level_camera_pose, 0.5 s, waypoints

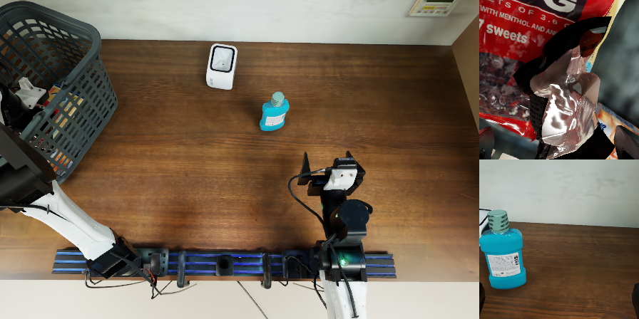R 221 660 269, 0 9 100, 100 -4 0, 96. L -552 725 368, -20 98 5, 97 21 -14, 80. Camera 843, 1 93 37, 100 -1 0
R555665317500509600600496500096 L362681342480598505597521486080

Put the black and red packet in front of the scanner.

L361689342481598502597519487080
